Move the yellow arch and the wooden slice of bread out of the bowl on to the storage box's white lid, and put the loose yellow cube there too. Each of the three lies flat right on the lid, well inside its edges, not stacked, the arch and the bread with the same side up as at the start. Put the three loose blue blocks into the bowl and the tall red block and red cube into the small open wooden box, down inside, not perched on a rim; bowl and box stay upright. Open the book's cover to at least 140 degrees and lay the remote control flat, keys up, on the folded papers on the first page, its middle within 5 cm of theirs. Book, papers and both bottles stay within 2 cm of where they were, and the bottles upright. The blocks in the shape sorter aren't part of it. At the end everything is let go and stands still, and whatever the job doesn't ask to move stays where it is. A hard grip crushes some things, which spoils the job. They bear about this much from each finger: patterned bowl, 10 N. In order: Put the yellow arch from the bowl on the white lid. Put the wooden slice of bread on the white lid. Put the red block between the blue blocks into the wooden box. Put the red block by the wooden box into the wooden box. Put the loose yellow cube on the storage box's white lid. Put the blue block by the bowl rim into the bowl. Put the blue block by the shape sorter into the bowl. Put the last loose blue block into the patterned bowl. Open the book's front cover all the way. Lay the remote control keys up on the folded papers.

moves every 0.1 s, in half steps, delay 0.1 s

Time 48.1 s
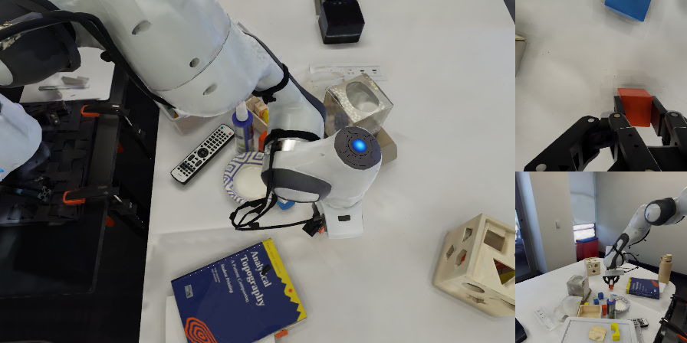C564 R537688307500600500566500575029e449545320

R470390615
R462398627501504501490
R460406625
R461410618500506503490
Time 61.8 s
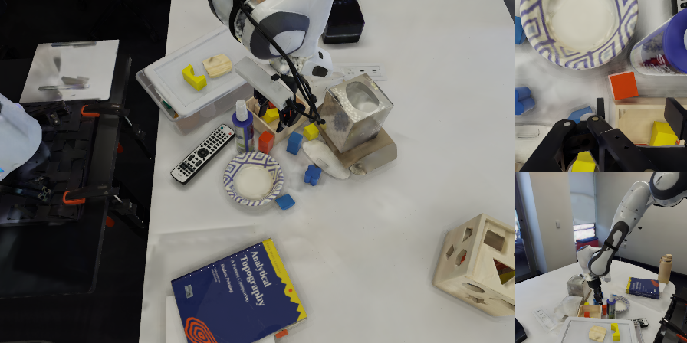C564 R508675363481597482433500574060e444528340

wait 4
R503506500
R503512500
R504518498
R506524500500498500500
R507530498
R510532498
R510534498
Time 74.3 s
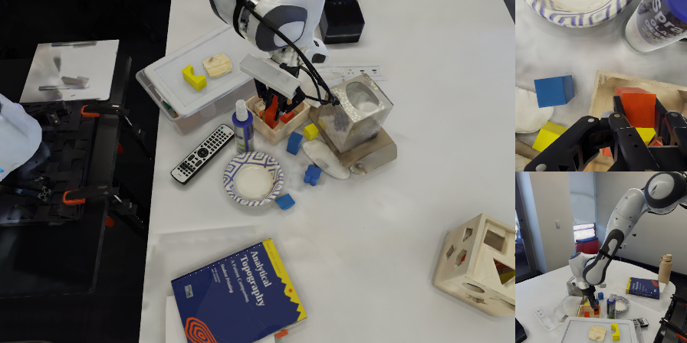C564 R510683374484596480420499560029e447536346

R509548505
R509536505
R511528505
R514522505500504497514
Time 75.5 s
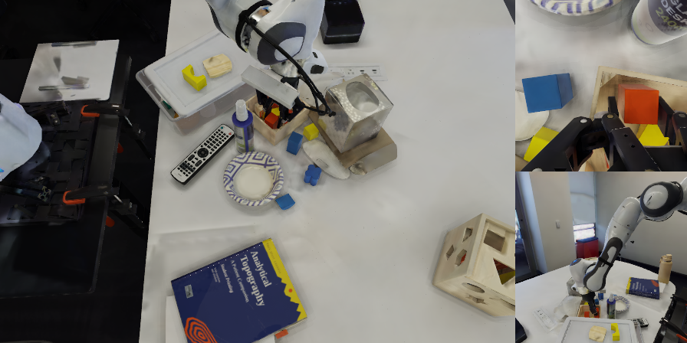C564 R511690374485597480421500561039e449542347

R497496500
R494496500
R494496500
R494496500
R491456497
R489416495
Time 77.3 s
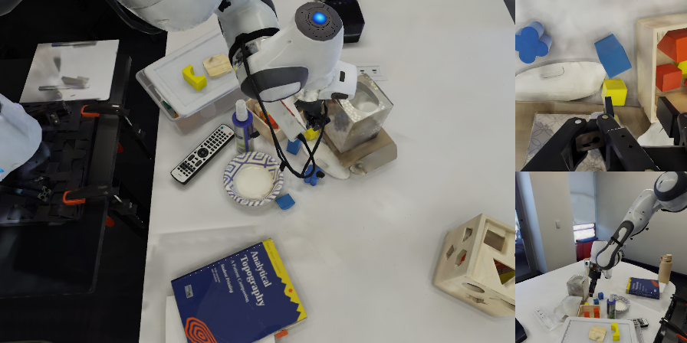C564 R530673364509597523445486582046e445533320

R523518500520508491500
R523516505515506493500
R521518507511502494500
R516520504510500496500
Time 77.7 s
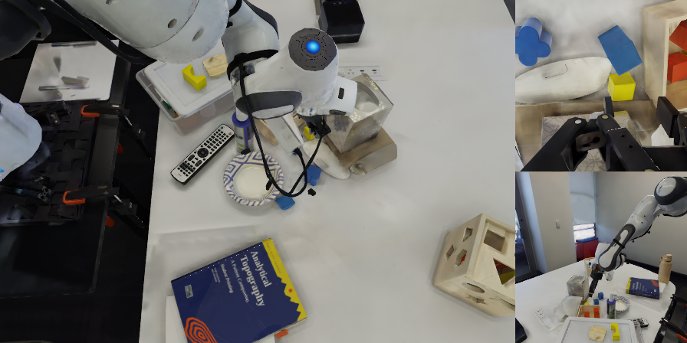C564 R532676364512595528448482584046e446537315

R513520504507500496500
R510522504506500497500
R509522503
R510522501
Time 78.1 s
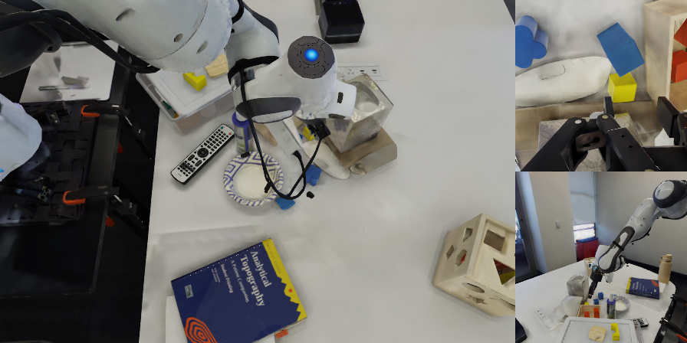C564 R532678364513595530449481584046e446539315

R510516501
R511512500
R511506500
R510504498
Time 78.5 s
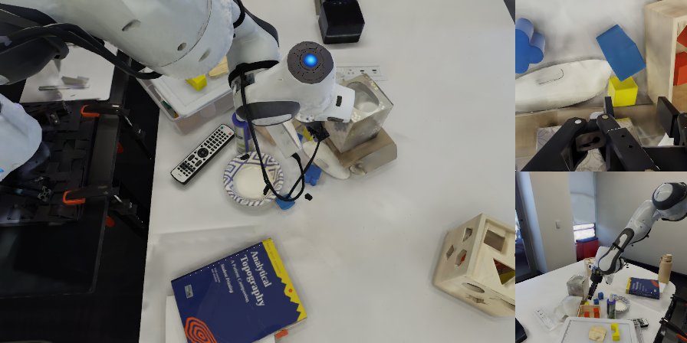C564 R532680365513595530449480584046e447541314

R510504498
R508504500
R508504500
R506504500
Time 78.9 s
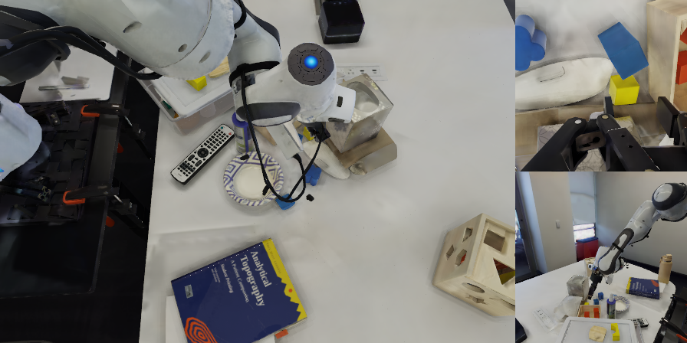C564 R533680365514594531448480583046e447541314

hold
hold
hold
hold
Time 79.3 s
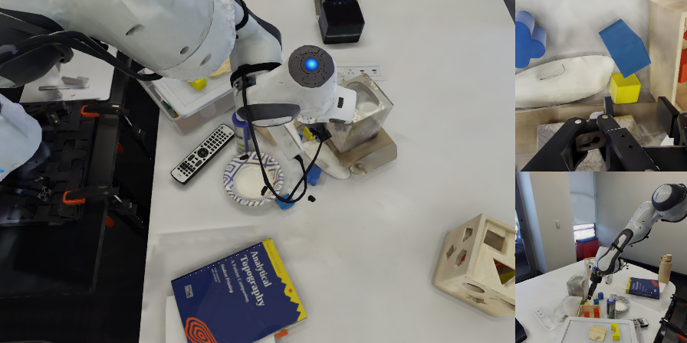C564 R534680365514594531448480583046e447542315

hold
R501504499
R506508500
R510512501
R513516501
R513518501
R513518501
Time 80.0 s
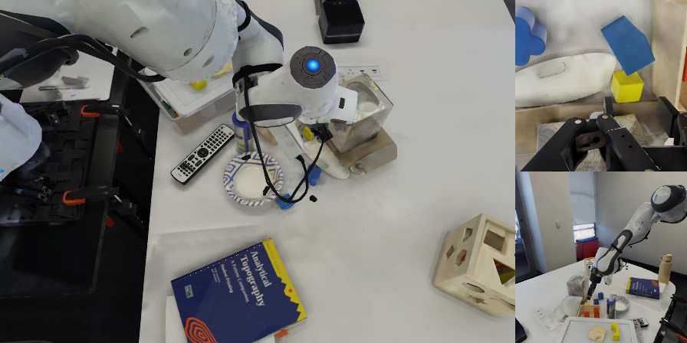C564 R535682365514594531448480583046e448544315

R509520503
R507520504
R504522504
R504522504
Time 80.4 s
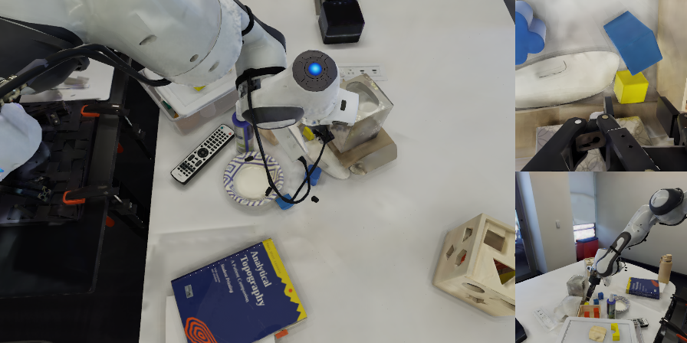C564 R537684366515594531448480583046e449546316

R504522504
R503516503
R501516501
R501516501
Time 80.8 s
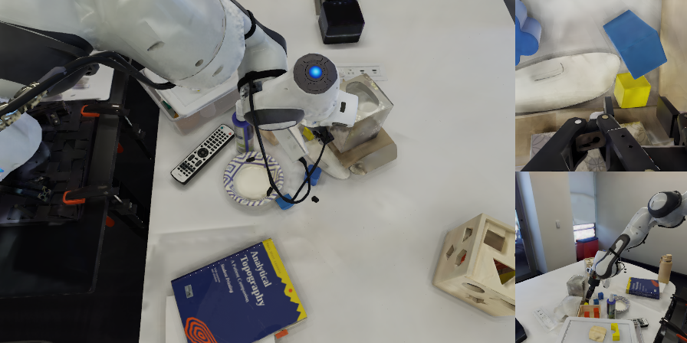C564 R537687367514594531448480583046e450549317

R501518501
R503520503
R503520503
R503516503
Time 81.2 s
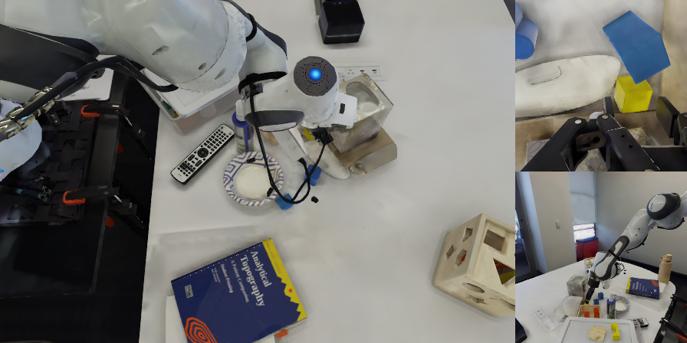C564 R537689368514594531448480583046e450551318

R500516503
R499516501
R497518503
R496518504
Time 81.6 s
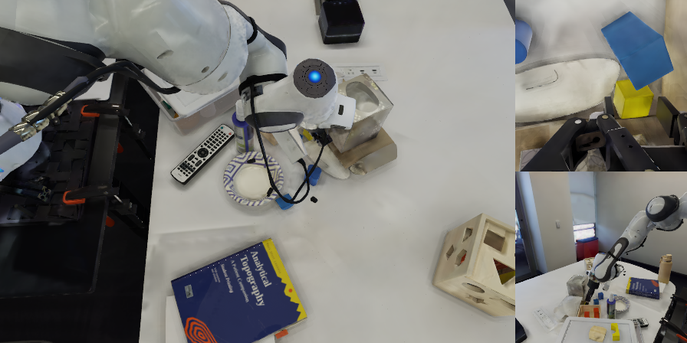C564 R536692369514594531448480583046e451552319

R496520504
R497518503
R499512501
R501506499
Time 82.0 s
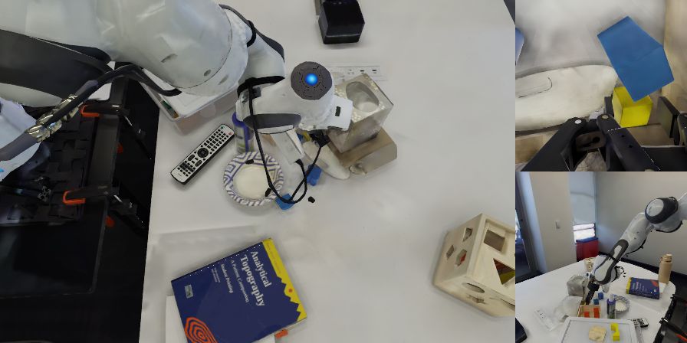C564 R536694370514594531448480583046e451554319

R503502497
R501502496
hold
hold
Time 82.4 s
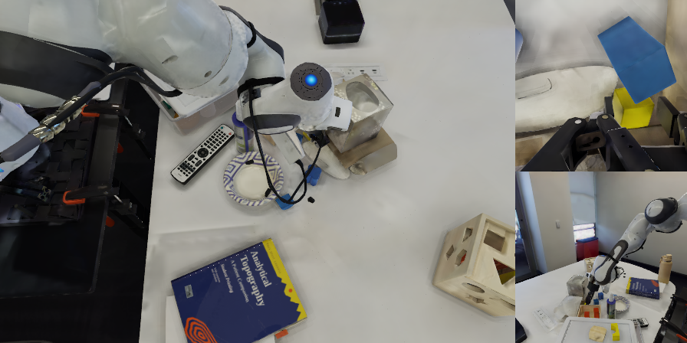C564 R536694369514594531448480583046e451554319

hold
hold
hold
R500500500500500500460
R500500500500500500460
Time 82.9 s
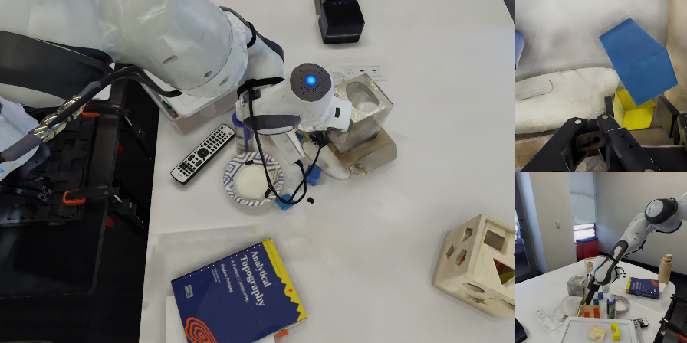C564 R536695369514594531448480583044e451554319

R500500500500500500460
R500500500500500500466
R500500500500500500468
R500500500500500500468
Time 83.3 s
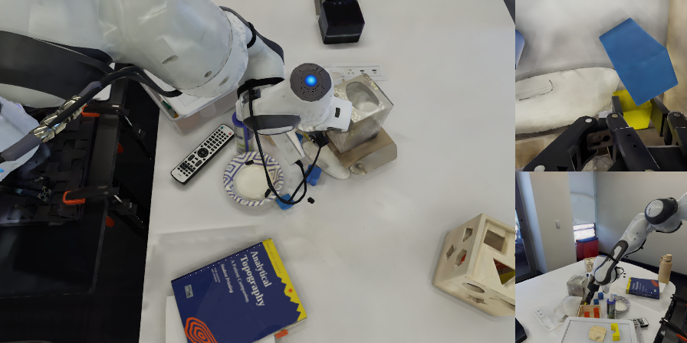C564 R536695369514594531448480583032e451554319

R500500500500500500468
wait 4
R497498497
R496498496
R493496493
R491496492
R487494493
R484492493
R474468486
R467446479
R458402465
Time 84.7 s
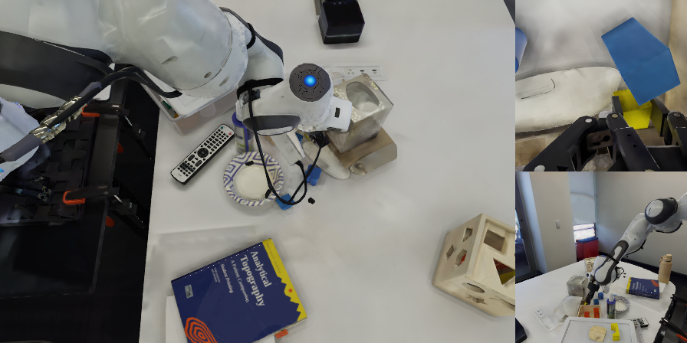C564 R536694368515594531447481583032e450552318

R451364453
R451336461
R450368471
R445370486494498506490
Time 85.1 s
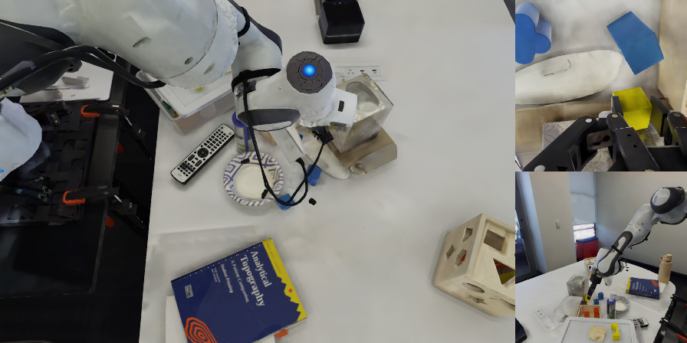C564 R536677363518593532448482583032e447541314

R440382531493498507490
R438380571493498507490
R431382600493498507490
R429386612492498506490
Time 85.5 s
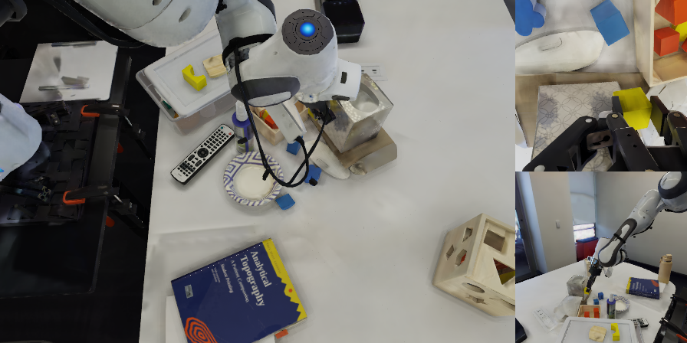C564 R534662371518593531447483583032e442528317

R420392609490500504490
R417394601490500504490
R408396590490502504490
R404396580489502503490
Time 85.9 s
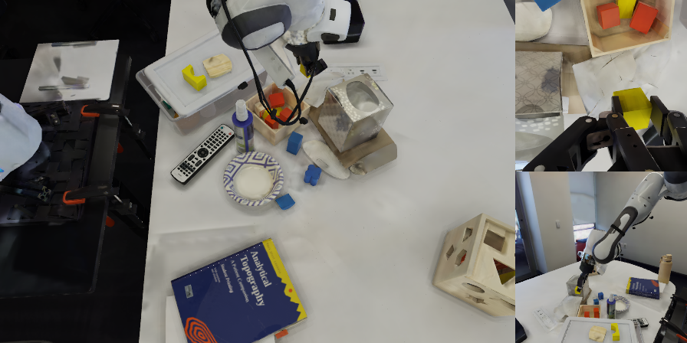C564 R527647391519594529446486583032e436517328

R394396573489504503490
R385396567487504505490
R382404556487504505490
R384412546489504503490
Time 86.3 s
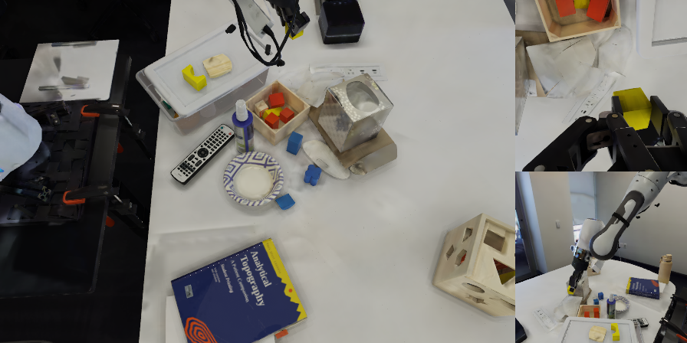C564 R517634407521594527445488583032e427506337

R389430535489504503490
R394448526489504503490
R404482522489504503490
R413510522487504502490
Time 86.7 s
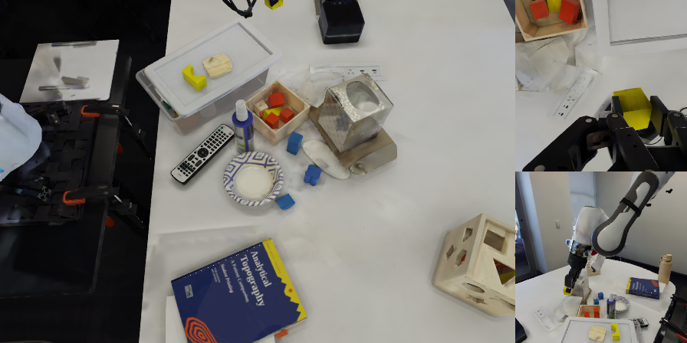C564 R505625416522595524446491583032e419499343

R435544513487502502490
R458566507489502500490
R477580500493502499490
R489592497494502497490
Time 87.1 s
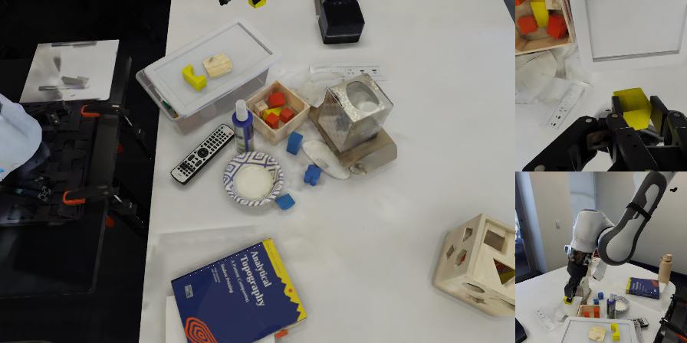C564 R498632420522596519446496584032e418500348

R494600497
R499600499
R503596500496502499490
R506592500
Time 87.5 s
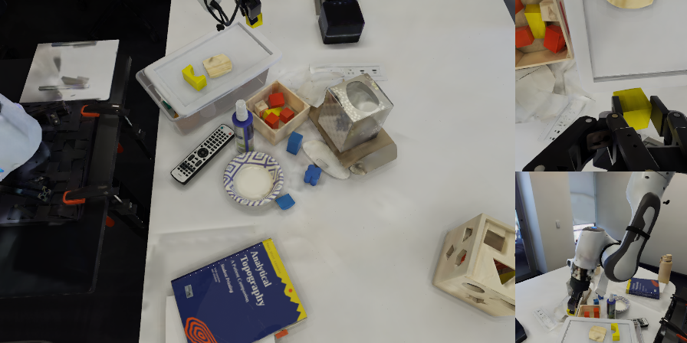C564 R496647419523596517446498584032e423506354

R506566503
R504558501
R506550500
R506546497497502497490
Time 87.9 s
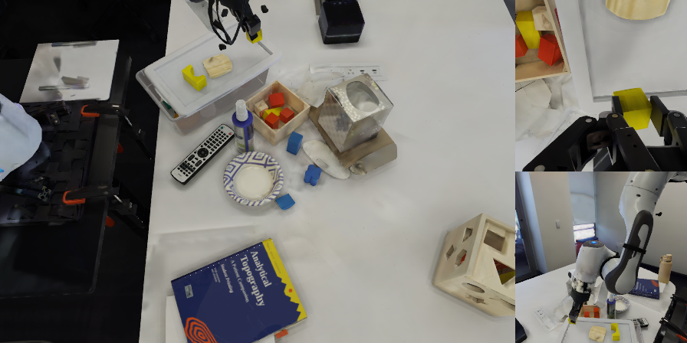C564 R496657420523596516446499584032e427512360

R503538497
R497532497
R494524494
R494520492
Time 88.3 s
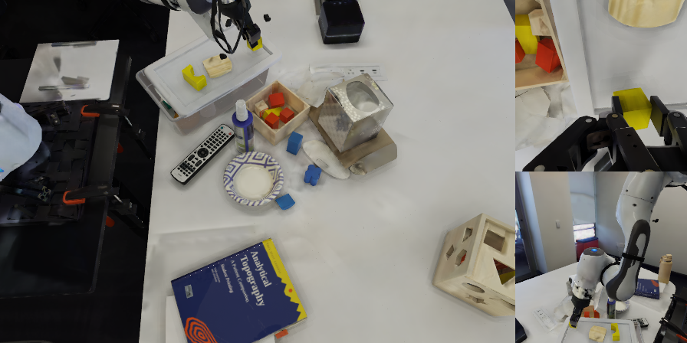C564 R496662420524596516446500584032e429515364

R494518489
R494516489
R491518489
R490516490
